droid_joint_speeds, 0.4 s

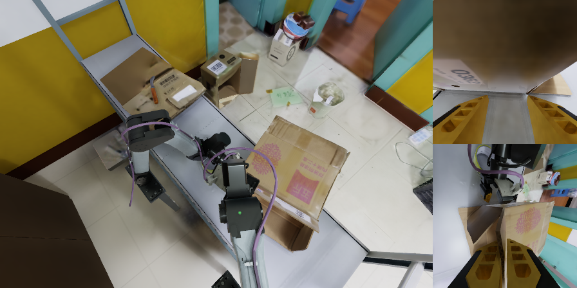R joints 55 87 89 -62 16 -57, 248 -29 262, 50 23 -83, 80 23 55, 3. L joints -25 107 39 29 41 28, 317 33 55, 26 -84 -47, -96 -29 0, 55. Camera 63 -106 914, 29 33 -90, 75 -66 0

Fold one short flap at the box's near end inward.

[0.00, 0.00, 0.00, 0.00, -0.01, -0.01, 1.00, 0.00, 0.00, 0.00, 0.00, 0.00, 0.00, 0.40]
